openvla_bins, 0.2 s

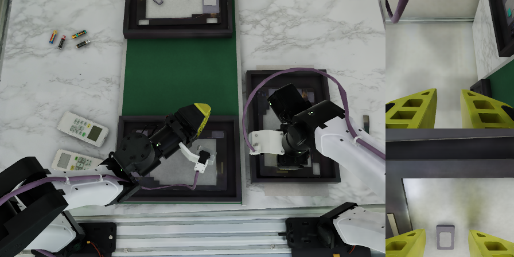R 229 61 836, 3 30 95, 3 -95 30, 37. L 29 -39 736, 77 -61 20, 0 31 95, 20. Camera 856, -3 -30 -95

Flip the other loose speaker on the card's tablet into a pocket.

128 128 128 128 128 128 23 128 128 128 128 128 128 55
